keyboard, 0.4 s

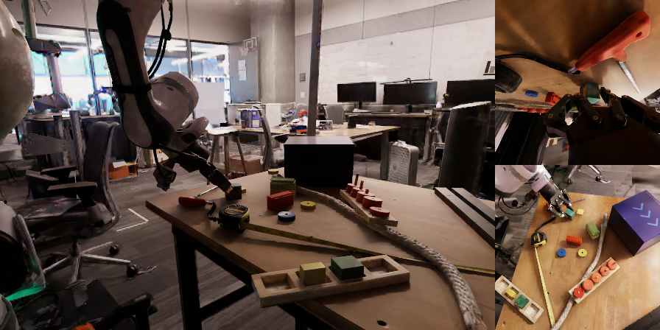R -52 238 770, 61 76 24, -38 1 93, 40. Camera 258, -1 22 98, 100 3 0

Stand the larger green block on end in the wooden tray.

> x1
